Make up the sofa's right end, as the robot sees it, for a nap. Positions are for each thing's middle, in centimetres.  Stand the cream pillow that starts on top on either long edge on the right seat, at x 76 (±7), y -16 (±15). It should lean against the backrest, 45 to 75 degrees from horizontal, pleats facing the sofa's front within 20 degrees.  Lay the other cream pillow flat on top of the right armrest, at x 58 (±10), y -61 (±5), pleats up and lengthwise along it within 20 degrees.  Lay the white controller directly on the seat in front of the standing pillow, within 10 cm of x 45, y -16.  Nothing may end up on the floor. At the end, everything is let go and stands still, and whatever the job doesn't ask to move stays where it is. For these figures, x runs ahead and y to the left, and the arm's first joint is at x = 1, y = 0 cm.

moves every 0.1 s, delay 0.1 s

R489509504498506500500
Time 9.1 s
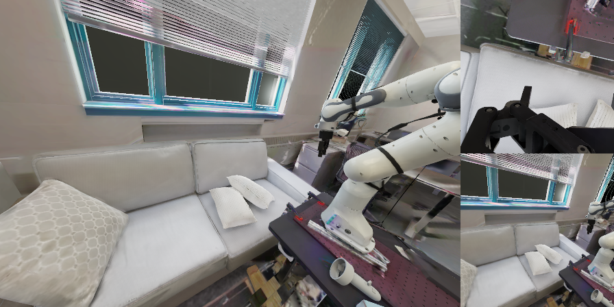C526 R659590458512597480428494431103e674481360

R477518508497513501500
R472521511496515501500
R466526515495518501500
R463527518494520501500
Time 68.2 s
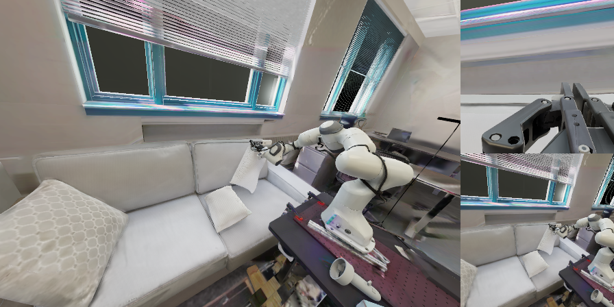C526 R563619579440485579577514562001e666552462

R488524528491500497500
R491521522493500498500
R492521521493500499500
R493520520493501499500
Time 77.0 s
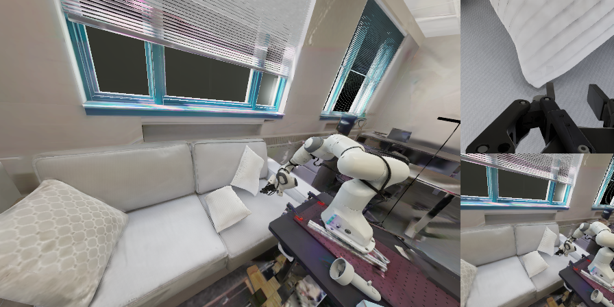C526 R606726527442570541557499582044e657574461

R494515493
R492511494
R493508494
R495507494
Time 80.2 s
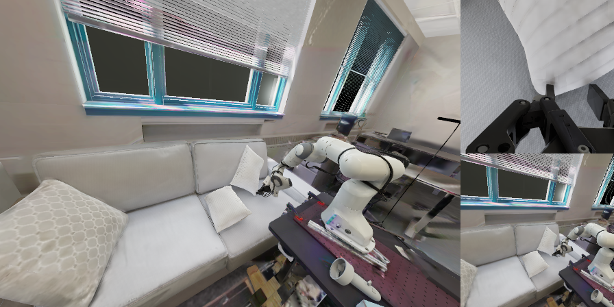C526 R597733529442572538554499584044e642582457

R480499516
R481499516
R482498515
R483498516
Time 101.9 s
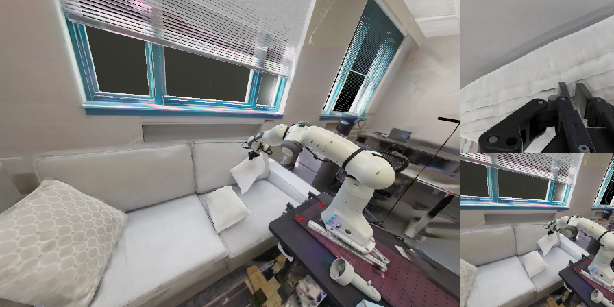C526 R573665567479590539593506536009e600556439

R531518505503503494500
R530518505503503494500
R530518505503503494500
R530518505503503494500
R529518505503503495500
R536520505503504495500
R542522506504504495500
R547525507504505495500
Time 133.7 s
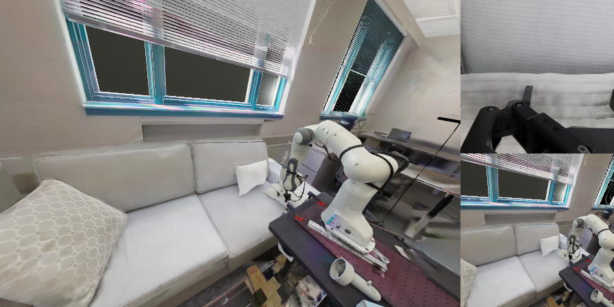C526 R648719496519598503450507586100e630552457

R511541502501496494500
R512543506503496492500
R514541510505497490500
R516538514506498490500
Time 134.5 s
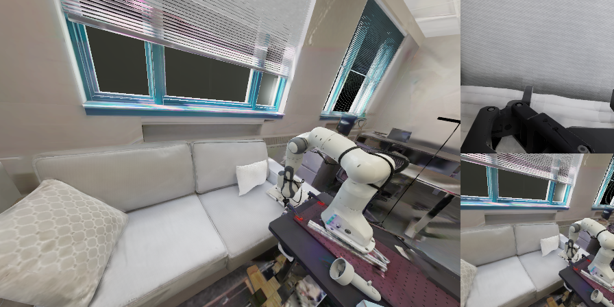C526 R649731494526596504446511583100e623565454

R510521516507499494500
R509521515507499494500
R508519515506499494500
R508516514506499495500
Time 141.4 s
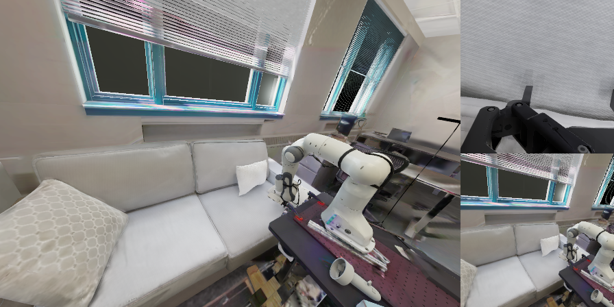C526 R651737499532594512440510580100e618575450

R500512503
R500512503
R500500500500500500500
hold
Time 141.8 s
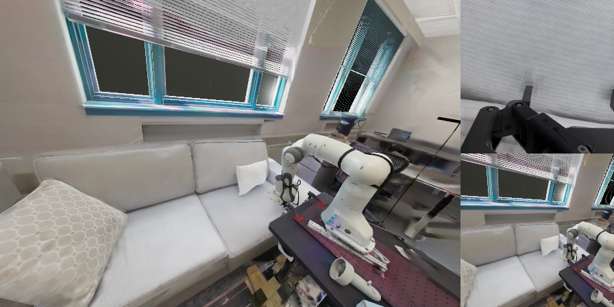C526 R651738499533594512440510579100e618576450

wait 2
R506496504502501499500
R511493508505502498500
R520493516507501496500
R526494521508501495500
R527497525508500495500
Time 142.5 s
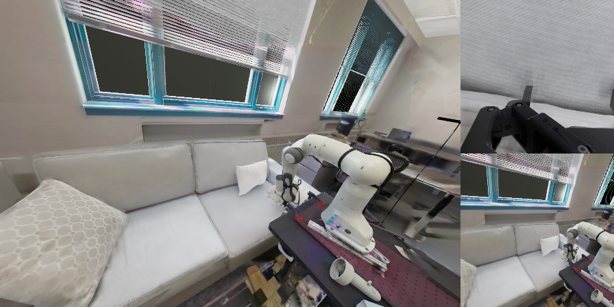C526 R655737502535593514440510580100e618576450

R527499529508499495500
R528499534508498495500
R529497537508498495500
R527492538508498495500
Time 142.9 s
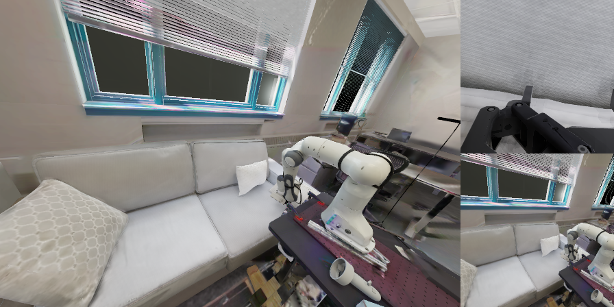C526 R662736507539590518440510579100e618579449

R525487538508498495500
R523480537507498495500
R522475535507498495500
R521472533507499495500
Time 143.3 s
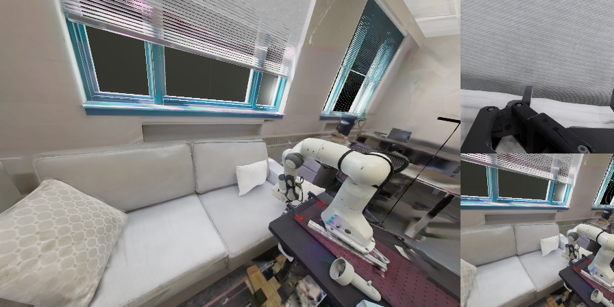C526 R669733515542588523438509578100e619581449

R519470531507499494500
R517468531507499495500
R515467530507499495500
R509474522505500496500
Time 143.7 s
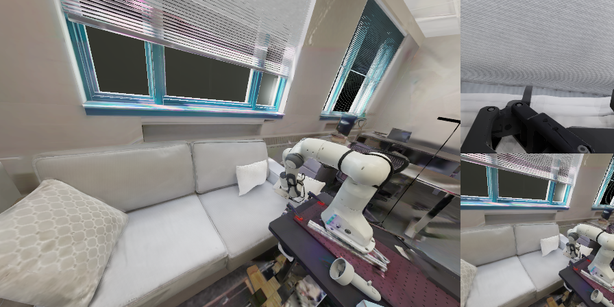C526 R675726523546584528437509577100e619580449

R504482514504500498500
R500488507503501499500
R498491504
R497492502
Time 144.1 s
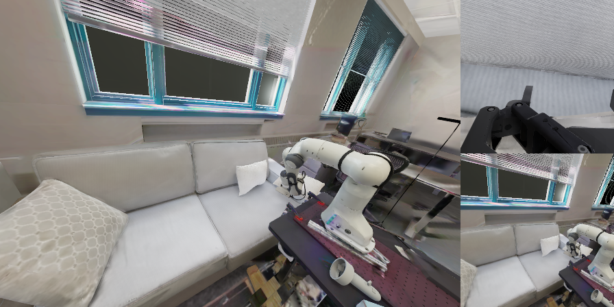C526 R677723527548582531436509577100e619580449

R497493502
R497494501
R498495499
R500497498
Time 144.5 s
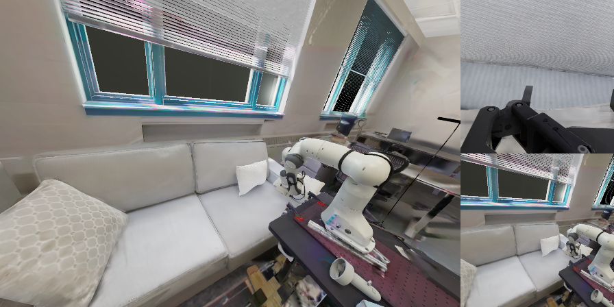C526 R677722528548582532437508577100e618580449

R501498498
hold
hold
hold
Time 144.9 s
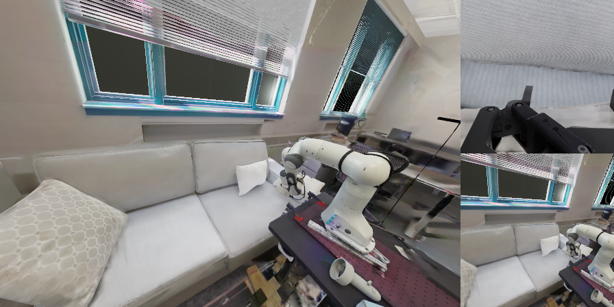C526 R677721527549581532437508578100e617580448

hold
hold
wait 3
R503509501495501505500
R506517503490503510500
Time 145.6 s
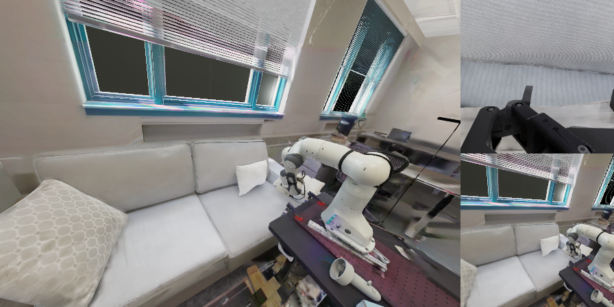C526 R677721528549581532437507578100e617579448

R511514512491503510500
R517505525493503508500
R522495535496502505500
R520493534497502502500
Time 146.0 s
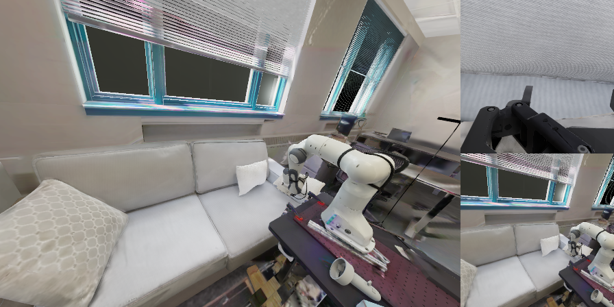C526 R680724529542587525440506580100e630576455

R518493531
R516494529499501499500
R516494526
R515496523
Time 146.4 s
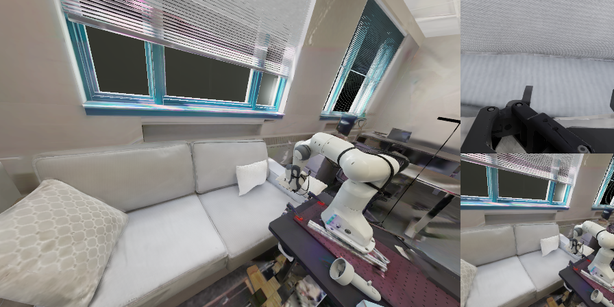C526 R685721537540588524442504582100e639573459

R513497519499499497500
R510499514498499497500
R508500511498499497500
R507501510498499498500
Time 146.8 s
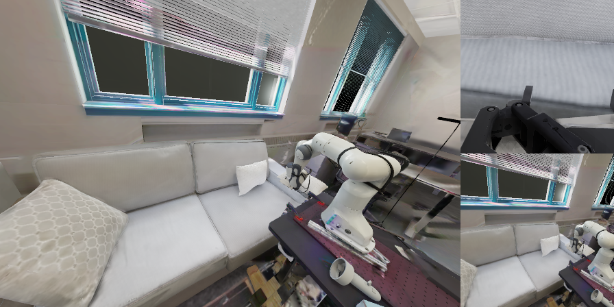C526 R689718543541588525443503582100e643573460

R508501510498499498500
R509502510498499498500
R509502509498499498500
R508502509498499498500
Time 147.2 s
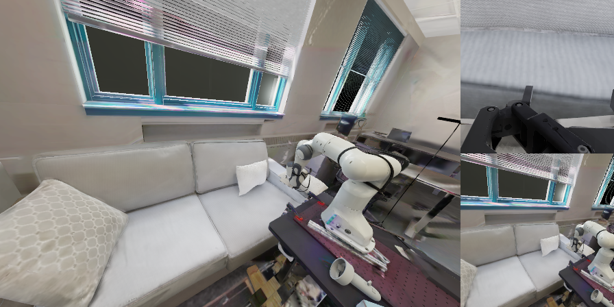C526 R691716546541587526444503583100e644573460

R506503508498498498500
R504504505497498498500
R503506503497498498500
R502506501497499498500
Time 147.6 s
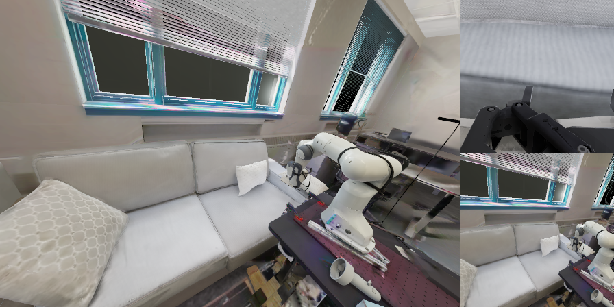C526 R692715547542587526443502582100e646573460

R502506501497499498500
R502506501497499498500
R501506502
R501505502
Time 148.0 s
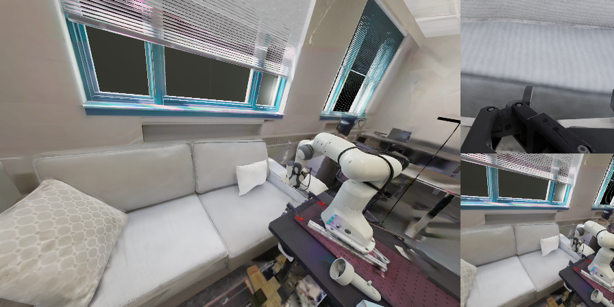C526 R692716547542587525443504582100e646573460

R501505501
R501504500
R501503499
R501502499
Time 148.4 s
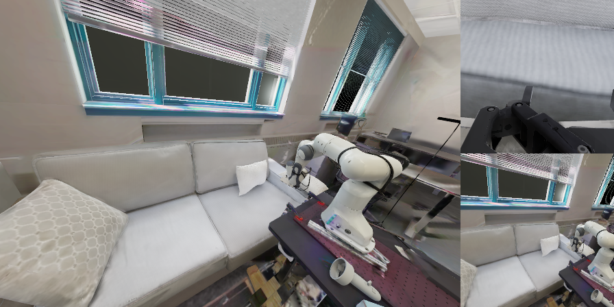C526 R693717548543587524443506582100e647574460

hold
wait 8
R491498493
R482497486
R479485477499498503500
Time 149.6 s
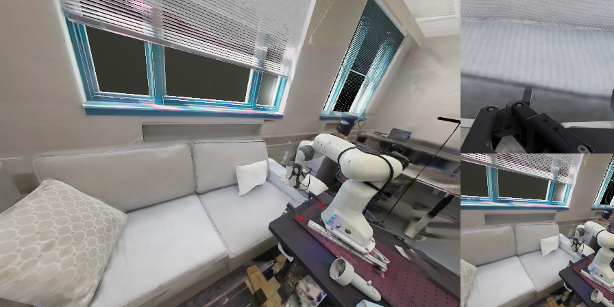C526 R693717548543587524443506582100e647574460

R478473468497495505500
R486451461494492509500
R495432457492490512500
R497440463492492511500
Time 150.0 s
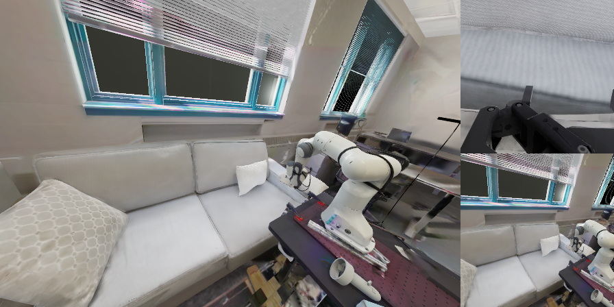C526 R689713543539589525438505578100e645567460

R496435460491490514500
R493432457490488516500
R498431452488483516500
R505427450488480516500
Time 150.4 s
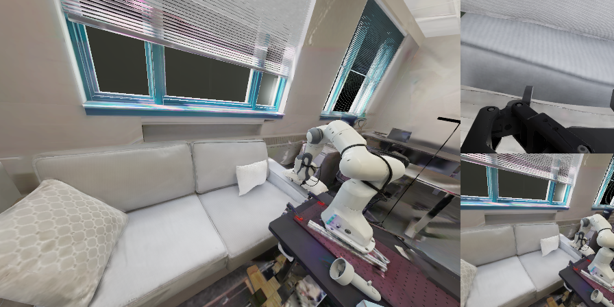C526 R692698536528594521430504571100e657546461

R504442459491484512500
R511450460492482509500
R515458458492479507500
R517467458491477505500
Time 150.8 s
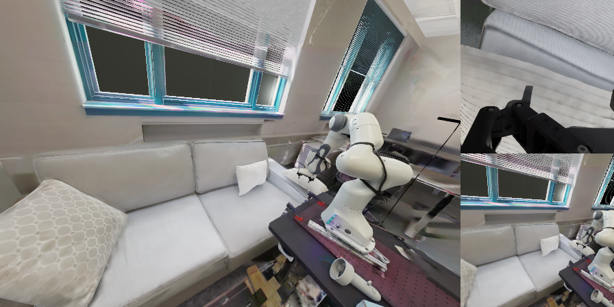C526 R700683528514597518419501559100e680528452

R523470461492476504500
R521474467494480503500
R522478471495479503500
R523481473495478502500
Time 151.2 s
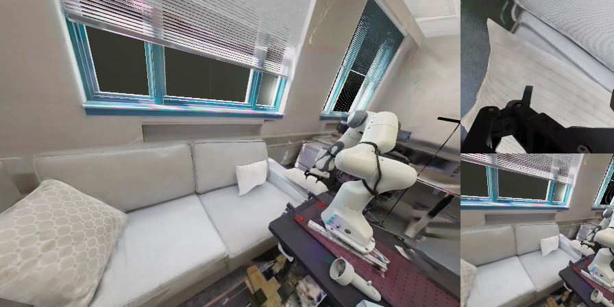C526 R710676519507599514409501541100e697522442

R517485477496481502500e523487473
R521488479496480502500
R524491480497478501500
R516492485497482502500
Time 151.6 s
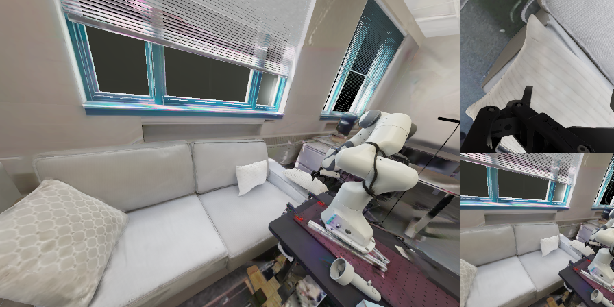C526 R721674514504599512403501523100e706520434

R522496489498481502500
R526501493499479502500
R519503498499483502500
R524508500500482502500
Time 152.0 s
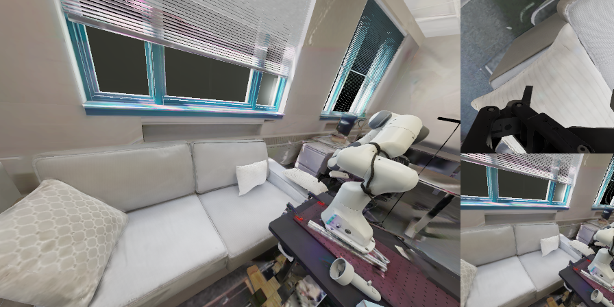C526 R729672509502599510400502506100e712520428

R527512501500480503500
R520511504501482503500
R524511505501482503500
R523511505502483502500
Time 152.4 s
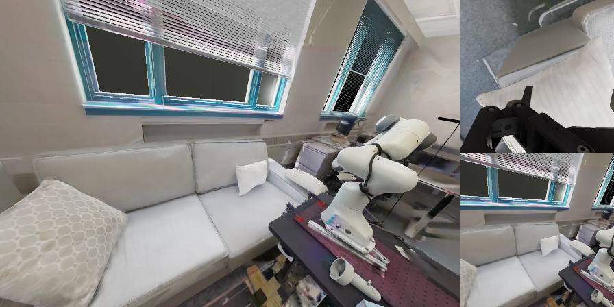C526 R740674507500599510401501486100e720525422

R522511506501483502500
R513508507501487502500
R510507507501489502500
R507506507501490502500
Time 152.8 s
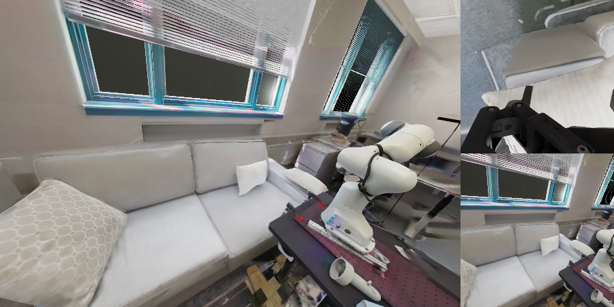C526 R749677506498599511404501472100e725531418

R506505507501490502500
R505504506501491502500
R504504506501492502500
R503504506501493502500
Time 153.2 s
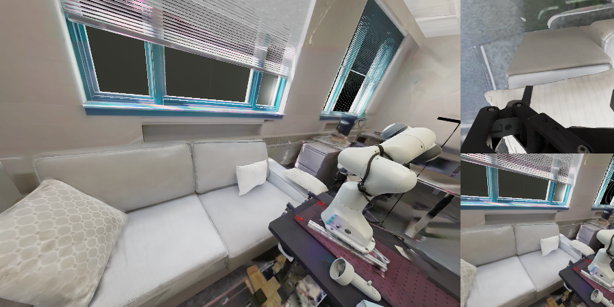C526 R752678506497599511406501465100e727534417

R502504506501493502500e502509501
R502503507501494502500e502508502
R500503507500495502500
R497502506500496502500
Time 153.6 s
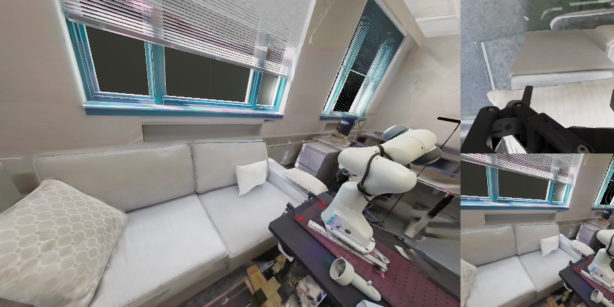C526 R756679506497599511409502459100e728536416

R494501506500498502500
R492501506
R491500506
R491500506
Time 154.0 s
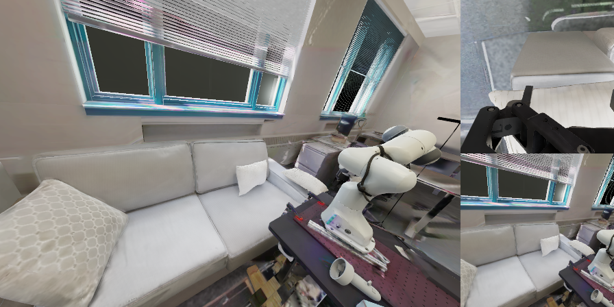C526 R757679506497599511410502457100e728537416

R492500506
R494500505
R497500503
hold
